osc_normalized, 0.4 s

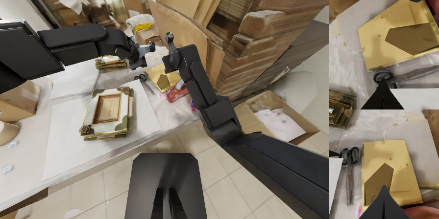R 650 1 139, 65 32 -69, 44 -90 1, 0. L 669 122 131, 47 -35 -81, -88 -22 -41, 0. Base. Camera 217 24 438, 50 -1 -86, 0 -100 2

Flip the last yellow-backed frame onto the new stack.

[0.031, -0.024, -0.010, 0.016, 0.003, -0.053, 1.00, 0.004, -0.001, 0.008, 0.000, 0.000, 0.000, 1.00, 0.000, 0.000, 0.000]
